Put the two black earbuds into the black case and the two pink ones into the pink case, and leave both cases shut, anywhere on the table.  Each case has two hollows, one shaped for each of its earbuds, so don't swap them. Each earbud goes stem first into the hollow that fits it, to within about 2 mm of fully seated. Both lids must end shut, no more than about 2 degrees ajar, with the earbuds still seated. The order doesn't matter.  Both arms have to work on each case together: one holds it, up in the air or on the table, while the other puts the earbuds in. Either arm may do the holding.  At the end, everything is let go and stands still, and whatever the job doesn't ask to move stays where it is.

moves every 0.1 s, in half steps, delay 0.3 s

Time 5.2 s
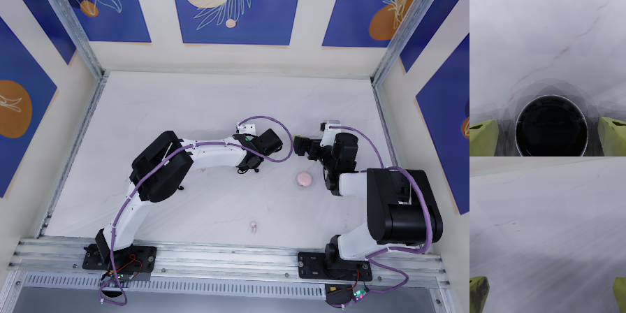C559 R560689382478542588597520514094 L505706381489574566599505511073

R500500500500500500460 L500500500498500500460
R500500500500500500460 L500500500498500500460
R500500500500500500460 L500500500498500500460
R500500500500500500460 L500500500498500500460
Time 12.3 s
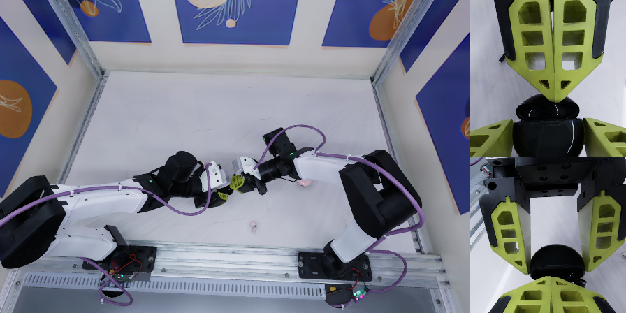C559 R494687334413544479475498597000 L491690335576560525526507404050

R505508510 L506490504
R502506508 L506490504
R502504506 L506490502
R500500504 L504492502
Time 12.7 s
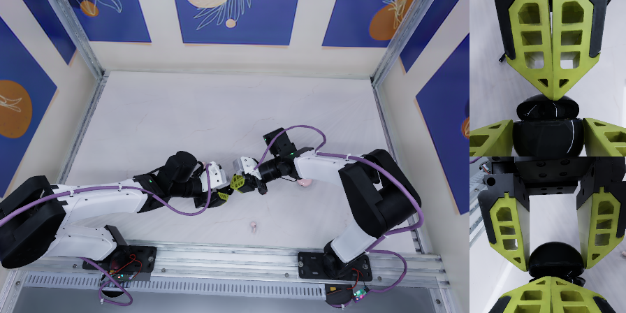C559 R494687334413544479475497597000 L491690335576560525526507404050

hold
R500496502 L498506498
R500496502 L498506496
R500496502 L498506496
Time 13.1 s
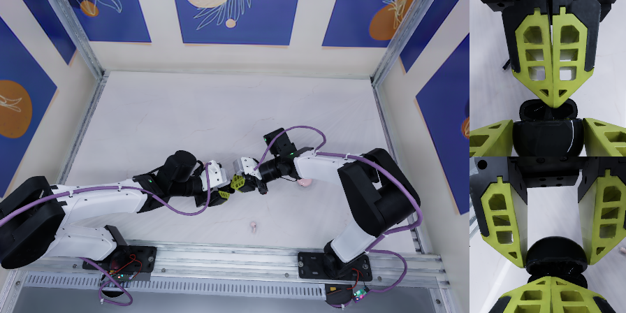C559 R495688335413545480476496597000 L492688335577558526526508404050

R500496502 L498506498
R498496502 L498504498
R498496502 L498504498
R498496502 L498504498
R500496502 L498504498
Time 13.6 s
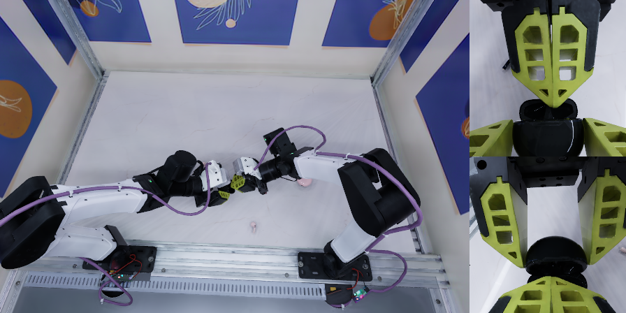C559 R495688335413545480476496597000 L492688335577558526526508404050

R500496500 L498504498
R500496500 L498504498
R498496500
R498496500
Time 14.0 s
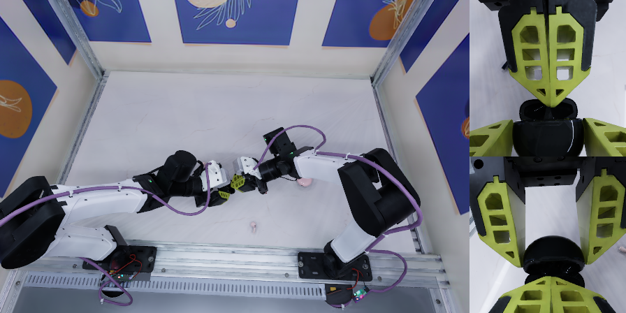C559 R495688335413546480476496597000 L492688335577558526526508404050

R498496500
R498496500
R498496500
R498496500
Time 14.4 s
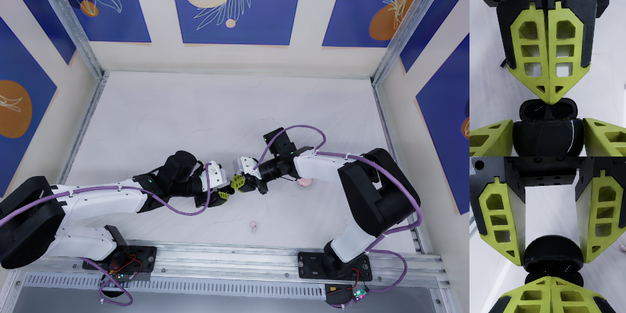C559 R495688335414546480476497597000 L492689335577559525526507404050

R508494502502500502540
R516490503502500502540
R539488518500506500526
R558486529500512500500
R569496551498528496500
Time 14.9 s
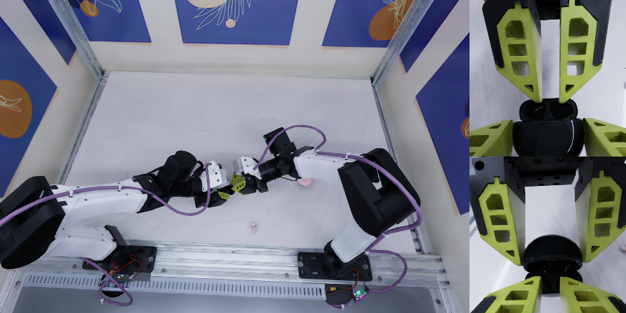C559 R495688335413546480476497597027 L492689335577559525526507404050

R571508564498540492500
R564520571495548488500
R560534573493556484500
R550536568495552484500
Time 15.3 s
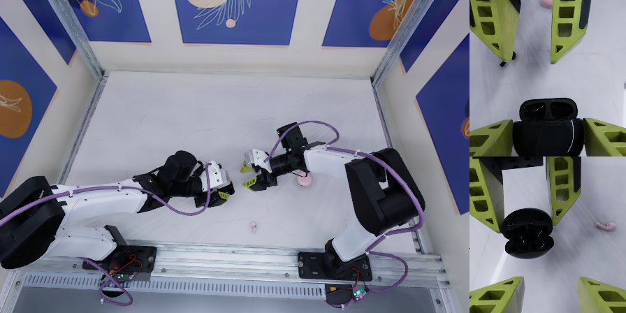C559 R504688343413548490488498599040 L492689335577559525526507404050

R543532566497550486500
R533522554501538490500
R526520539502530494500
R517518521502518496500
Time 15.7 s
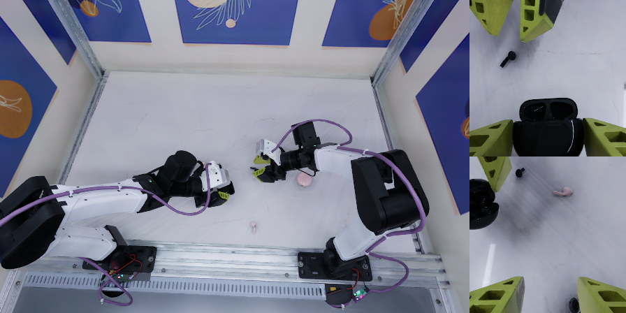C559 R513692354416554509512502599040 L492689335577559525526507404050

R512516509502512498500
R508514504502508498500
R508514500500506498500
R508514500
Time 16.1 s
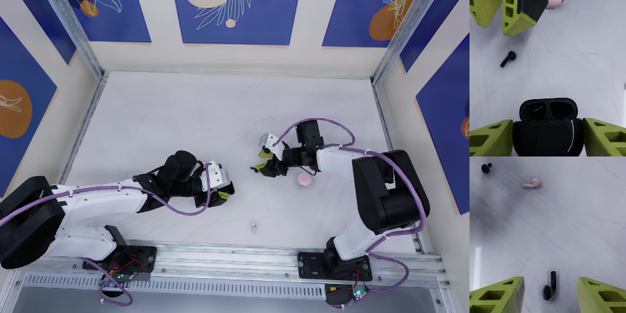C559 R515693359420556520525501597040 L492689335577559525526507404050

R506514500
R506512500
R504508500
R502504502
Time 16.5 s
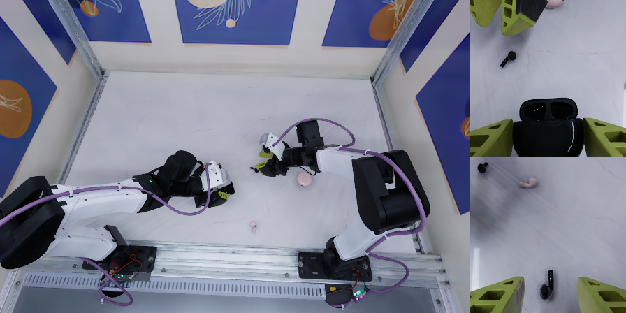C559 R516694360420557521526501597040 L492689335577559525526507404050

hold
hold
hold
hold
